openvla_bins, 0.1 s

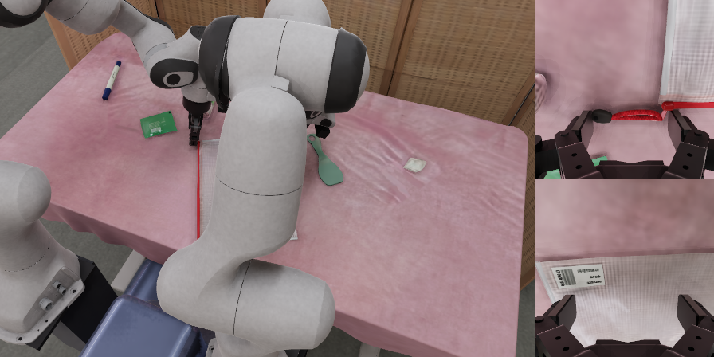R 16 -77 1200, -42 57 71, 6 79 -61, 85. L -211 -131 1257, -21 60 77, 9 79 -60, 63. Camera 943, 0 -60 -80

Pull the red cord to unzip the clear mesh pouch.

128 128 129 128 128 128 255 128 126 129 128 128 128 152
